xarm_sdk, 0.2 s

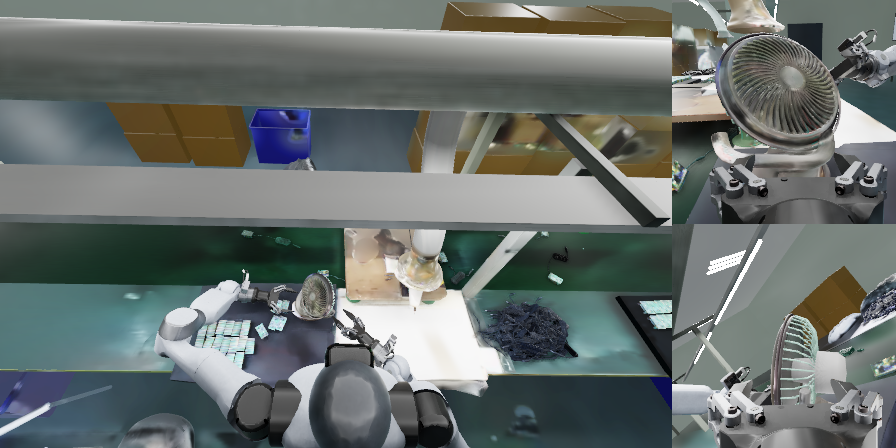R 351 0 88, 69 72 6, 58 -51 -63, 89. L 431 192 13, -7 -98 -20, -100 7 0, 88. Camera -62 37 1155, 64 -2 -77, 0 -100 2
right.set_servo_cartesian([350.9, 0.5, 87.6, -84.9, -50.7, -47.7])
right.set_gripper_position(843)
left.set_servo_cartesian([431.4, 192.2, 13.0, -179.9, -78.4, -94.1])
left.set_gripper_position(836)

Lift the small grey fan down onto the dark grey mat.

right.set_servo_cartesian([343.1, -6.7, 94.0, -84.6, -50.8, -47.8])
right.set_gripper_position(846)
left.set_servo_cartesian([430.2, 202.0, 22.2, -180.2, -78.8, -91.5])
left.set_gripper_position(850)
